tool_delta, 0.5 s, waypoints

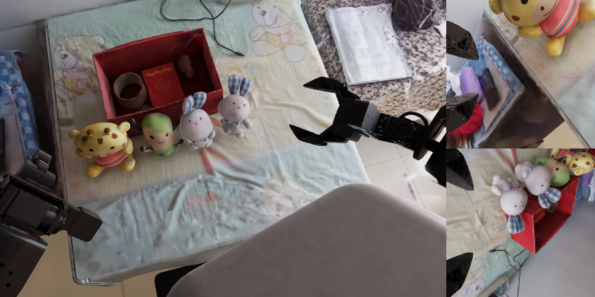R 167 735 353, -72 49 49, 33 -38 87, 91. L -409 705 188, -47 77 43, -55 13 -83, 49. Camera 868, 0 95 32, 100 0 0

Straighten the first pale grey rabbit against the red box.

R543477554526476573502 L500500500500500500501
